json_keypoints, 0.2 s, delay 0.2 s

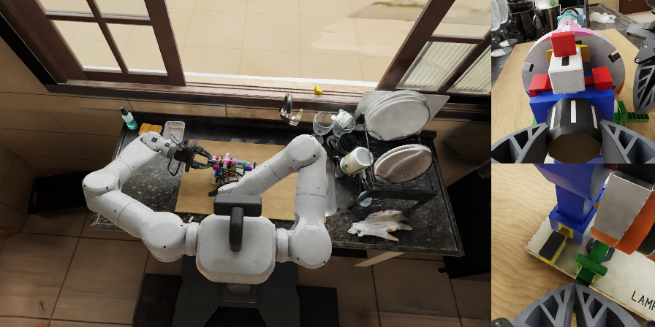R 306 86 57, 54 21 -81, 37 -93 0, 0. L 400 152 117, -7 -92 -39, -99 12 -12, 40. Camera -178 -25 1209, 47 2 -88, 6 -100 1
{"right": {"points": [241.6, 60.6, 154.7, 302.5, 95.5, 56.9, 309.9, 76.9, 56.9]}, "left": {"points": [407.6, 262.2, 163.0, 370.0, 155.4, 113.2, 429.1, 148.2, 120.3]}}

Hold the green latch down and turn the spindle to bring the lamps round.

{"right": {"points": [240.6, 60.9, 146.8, 300.9, 95.7, 48.5, 308.3, 77.1, 48.5]}, "left": {"points": [407.6, 262.1, 163.0, 389.7, 152.9, 115.5, 409.5, 150.5, 117.9]}}
